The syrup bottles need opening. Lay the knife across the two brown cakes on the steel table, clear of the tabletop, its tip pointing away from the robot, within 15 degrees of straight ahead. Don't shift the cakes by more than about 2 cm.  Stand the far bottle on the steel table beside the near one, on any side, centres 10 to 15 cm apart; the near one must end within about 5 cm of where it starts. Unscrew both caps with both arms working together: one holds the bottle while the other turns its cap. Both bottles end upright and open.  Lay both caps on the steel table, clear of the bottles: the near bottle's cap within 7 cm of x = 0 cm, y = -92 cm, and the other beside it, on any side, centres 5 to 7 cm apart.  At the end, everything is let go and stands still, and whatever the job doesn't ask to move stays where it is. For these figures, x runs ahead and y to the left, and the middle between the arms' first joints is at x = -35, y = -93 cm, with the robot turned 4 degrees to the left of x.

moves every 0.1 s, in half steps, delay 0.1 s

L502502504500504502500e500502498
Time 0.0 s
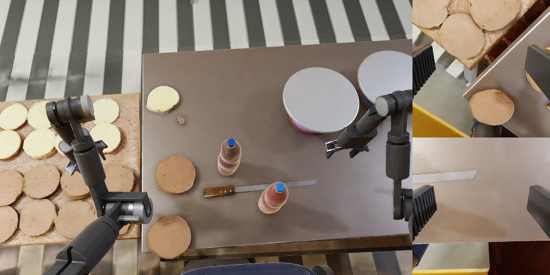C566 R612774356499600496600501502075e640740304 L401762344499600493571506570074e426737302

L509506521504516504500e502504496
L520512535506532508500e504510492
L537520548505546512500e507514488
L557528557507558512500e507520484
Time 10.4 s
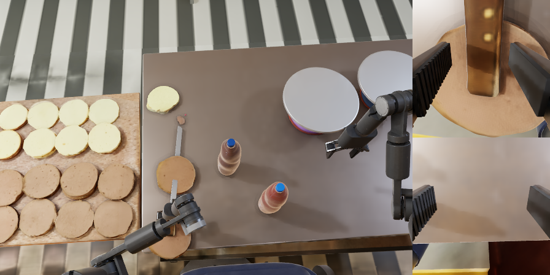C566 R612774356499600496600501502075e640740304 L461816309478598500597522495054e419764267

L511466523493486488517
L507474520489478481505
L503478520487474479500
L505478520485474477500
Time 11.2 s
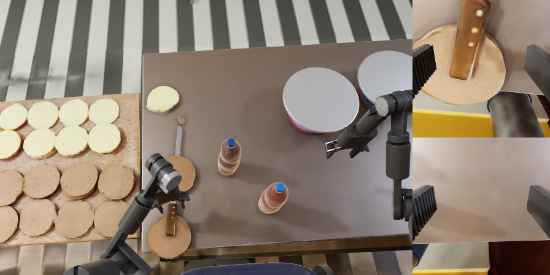C566 R612774356499600496600501502075e640740304 L464804317509597479597496525073e425761272

L499478524487474479500
L501478522485472477500
L503478522485472477500e475490517
L503478524485472479500e467492518
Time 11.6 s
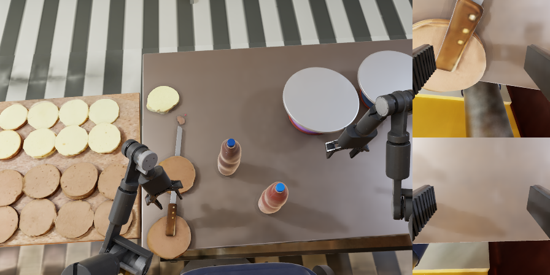C566 R612774356499600496600501502075e640740304 L465799322533590472587483547073e423759275

L493480524485474479500
L497480524485474477500
L499480522485472479500
L501478522485472479500e472498502
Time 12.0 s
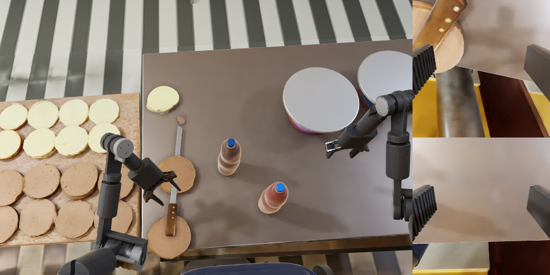C566 R612774356499600496600501502075e640740304 L464795327552580471572478566073e419758277

L501478522485476479500e466500500
L491484520487478481500
L497486516491480485500
L499490510493486490500
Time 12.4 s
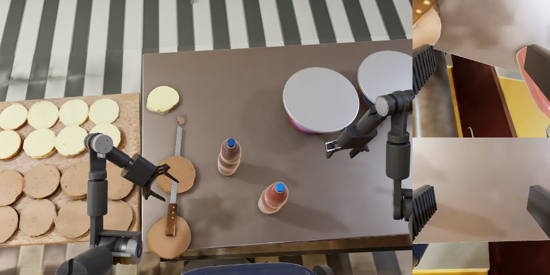C566 R612774356499600496600501502075e640740304 L465791330566570473558475578073e416758278

L502496506496494494500e482502497
Le480502497
L494502498
hold
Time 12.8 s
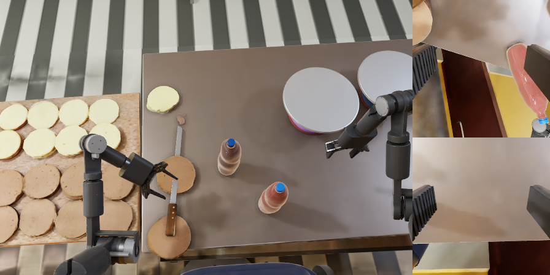C566 R612774356499600496600501502075e640740304 L465790332570567475553475581073e414758277

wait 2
L514496507498496496500e502500500
L545486527495488488500e502500500
L581472549491478479500e504500502
L605458564486468469500e508500500
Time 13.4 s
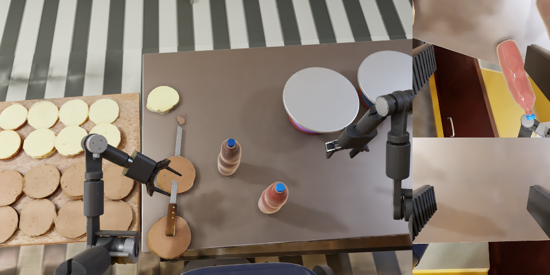C566 R612774356499600496600501502075e640740304 L474787338578559480542474587073e414758277

L614444574478462463500e510500501
L610432580470462460500e508498504
L596432579468464460500e508498504
L574440574470466466500e508500502
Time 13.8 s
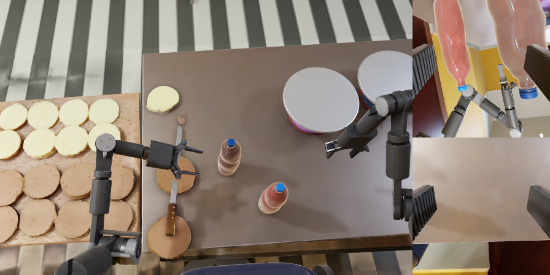C566 R612774356499600496600501502075e640740304 L498772356595530498507486599073e416758278

L551454559473474472500e508500500
L526474533483486483500e504498502
L507492512494496494500e502498502
hold
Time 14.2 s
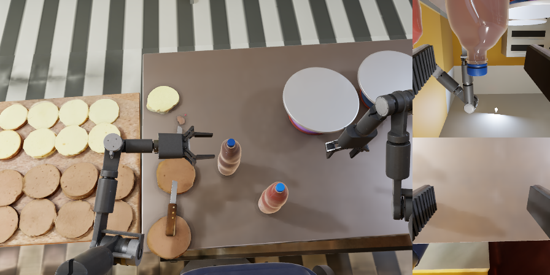C566 R612774356499600496600501502075e640740304 L505766364598517507493500600073e417758278

hold
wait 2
L512502501
L524502499
L530502498
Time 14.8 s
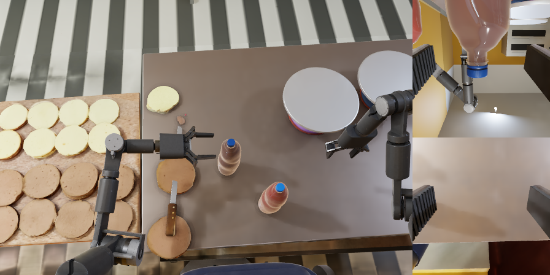C566 R612774356499600496600501502075e640740304 L507766365598517507493500600073e417758278

L528502498e484500503
L526504499e474500505
L522514497
L526510497
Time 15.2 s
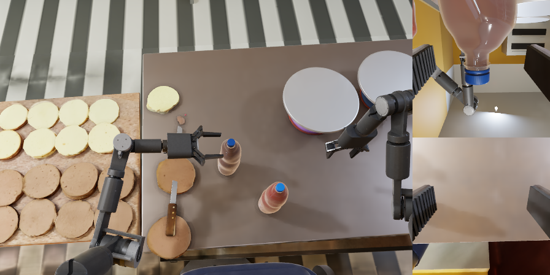C566 R612774356499600496600501502075e640740304 L512766365598516507493499600073e417757279

L526510499
L528508500e488496507
L528506500e481496509
L514510497
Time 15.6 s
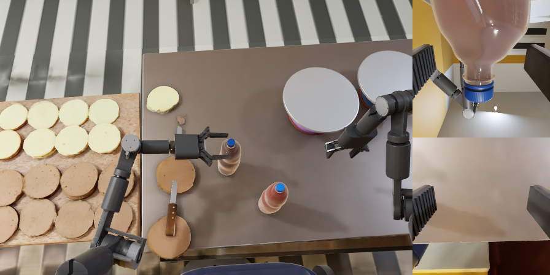C566 R612774356499600496600501502075e640740304 L519768365598516507493500600073e417757279

L512514499
L516520501
L518522501e489496509
L518518501e483494511
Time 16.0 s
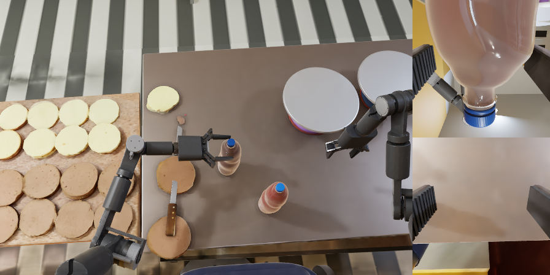C566 R612774356499600496600501502075e640740304 L522771365598516507493500600073e417757280

L502514498500500502460
L494504500500500502460
L494500500500500502460
L498500500500500500460
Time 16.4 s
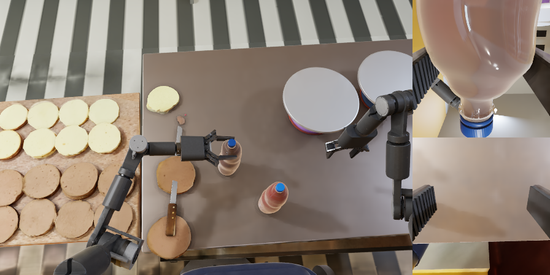C566 R612774356499600496600501502075e640740304 L523772365598516507493500600063e415756281

L500502498500500500460
L500502500500500500460
L500488500e486496507
L500474500
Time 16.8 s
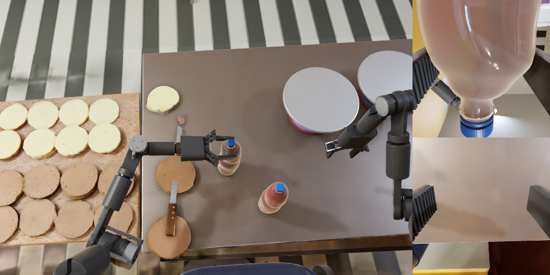C566 R612774356499600496600501502075e640740304 L523772365598517507493500600063e414756281

L498466498
L500456500502500500460
L500462500502500500460
L500466500500502500460e481492513
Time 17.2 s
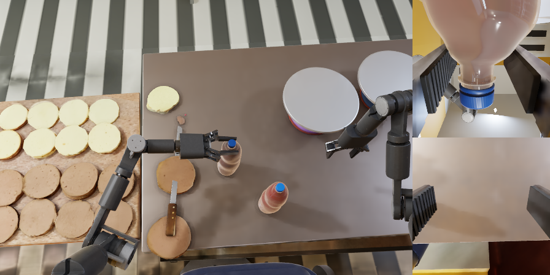C566 R612774356499600496600501502075e640740304 L523764365598517507493500600026e411755282

L500482500500502500475e483492511
L498496502500500500475
L500498502500500500475
hold
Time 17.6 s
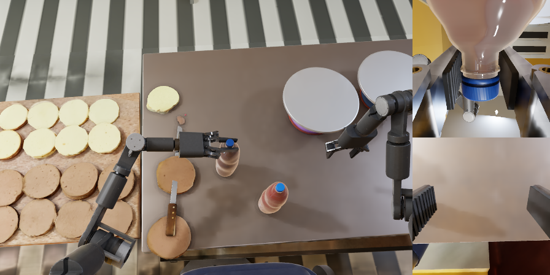C566 R612774356499600496600501502075e640740304 L522764364598518506494500600026e410755284

L500496500
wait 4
L518486495
L539472490
L539478488
L531492490
L529500492
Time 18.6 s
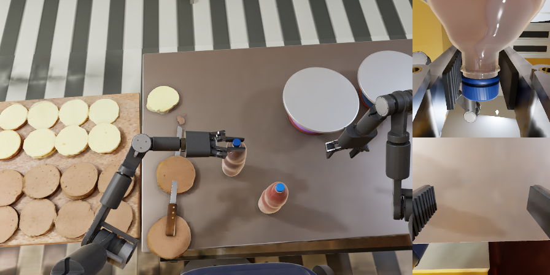C566 R612774356499600496600501502075e640740304 L528760363598518506494501600026e412754284

L529498492e498498504
L529498492e494496506
L527502491
L527502491
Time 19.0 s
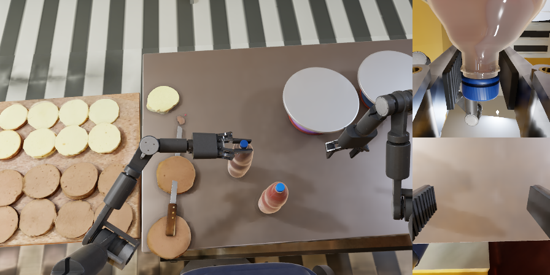C566 R612774356499600496600501502075e640740304 L534760361598518506494501600026e413754285

L516500495
L518500495e494496506
L524500493e494496508
L525502491
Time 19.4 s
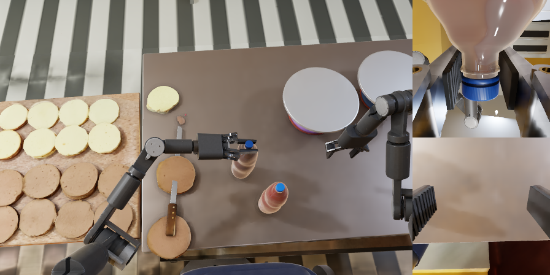C566 R612774356499600496600501502075e640740304 L540760360598518506494500600026e414754286

L527502491
L529500492
L529500492
L529500492e497494510
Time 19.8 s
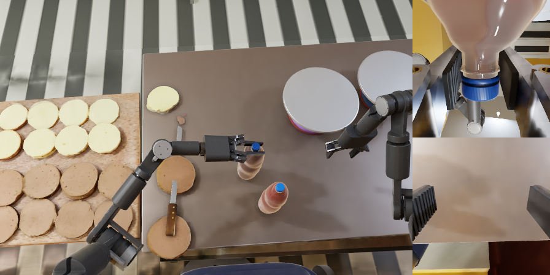C566 R612774356499600496600501502075e640740304 L544760359598518506494500600026e416753286

L520500493e487492513
L516504495
L518504495
L520502493
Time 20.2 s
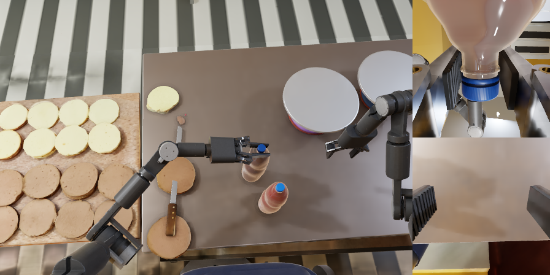C566 R612774356499600496600501502075e640740304 L549760358598518506494501600026e416752288

L518500495
L516500495e491492512
L516502495e487490513
L510506497
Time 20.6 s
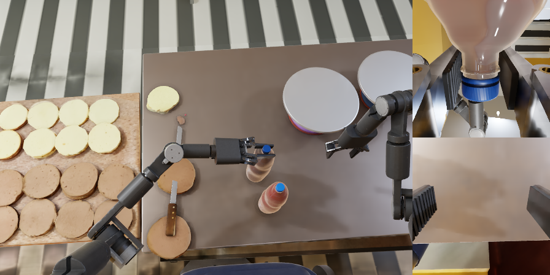C566 R612774356499600496600501502075e640740304 L553760357598518506494501600026e417752289

L506502498
L506502498
L508506498
L506506498e492494508
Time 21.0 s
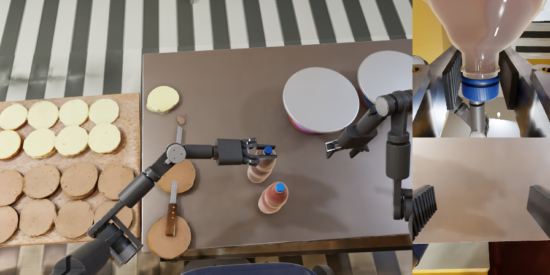C566 R612774356499600496600501502075e640740304 L555761356598518506494501600026e417751290

L506506498e487492511
L504508500
L504506498
L504504498
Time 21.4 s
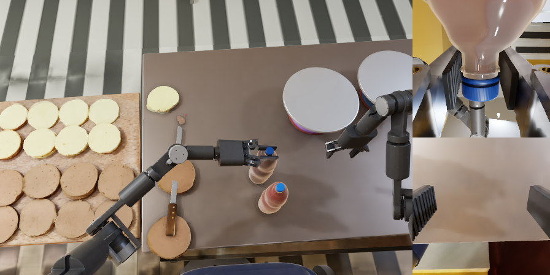C566 R612774356499600496600501502075e640740304 L556763356598518506494501600026e416750291

L504504498
L502504500e490494507
L502504500e487492509
L500506500
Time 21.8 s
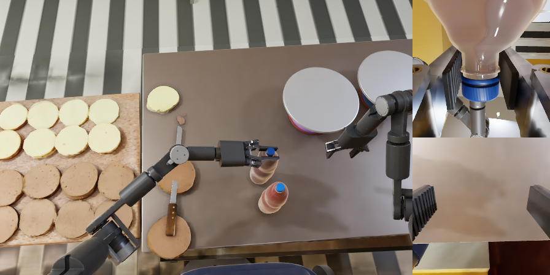C566 R612774356499600496600501502075e640740304 L556763356598518506494501600026e416750292

L500506500
L502504500
L502504500
L500506498
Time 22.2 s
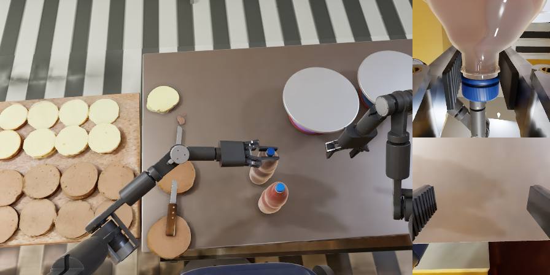C566 R612774356499600496600501502075e640740304 L557764356598518506494501600026e416749292

L500508498
L502508500e492496506
L502506500e492494508
L500508498
